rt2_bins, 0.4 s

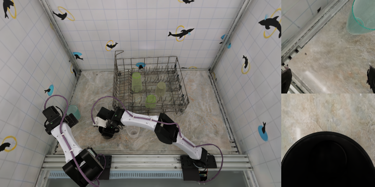R 180 250 72, 2 47 -88, 100 -6 0, 79. L 175 474 147, 35 34 -87, 70 -72 0, 95. Camera -171 15 971, 57 2 -82, 0 -100 -2

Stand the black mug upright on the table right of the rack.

0 126 113 153 112 131 121 60 125 103 126 124 132 108 0
